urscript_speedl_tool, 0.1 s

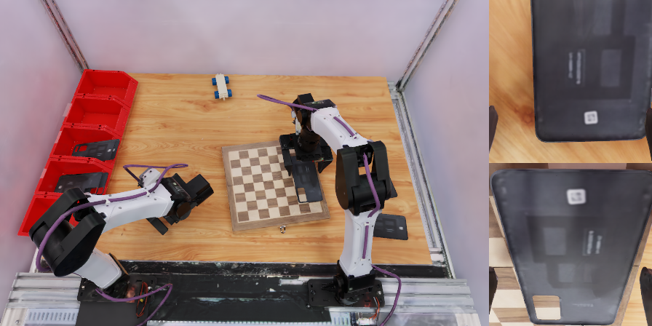R 196 943 508, 0 100 2, 99 0 11, 91. L -199 963 380, -39 81 44, 67 -8 74, 91. Camera 992, 1 87 49, 100 -1 0

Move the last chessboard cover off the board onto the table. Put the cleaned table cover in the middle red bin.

speedl(in_tool([0.000, 0.000, 0.000, 0.00, 0.00, 0.00]), a=5) # right
rq_move(0) # right
speedl(in_tool([-0.019, 0.011, 0.014, 0.08, -0.01, 0.07]), a=5) # left
rq_move(0) # left
